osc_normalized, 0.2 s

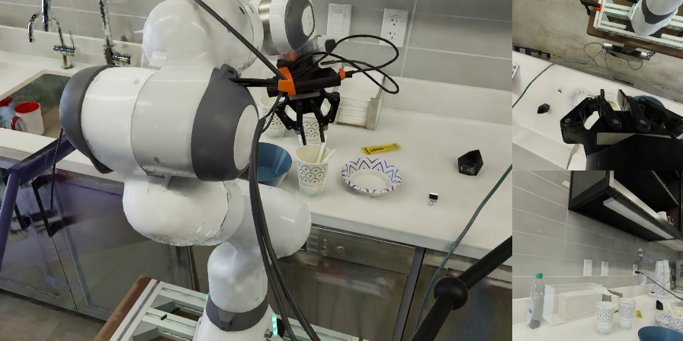R 297 -62 229, 0 -24 -97, -26 94 -23, 35. Camera -589 -246 790, 76 27 -58, 33 -94 -1

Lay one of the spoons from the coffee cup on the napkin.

[0.066, -0.002, -0.016, -0.036, 0.055, 0.198, 0.18]
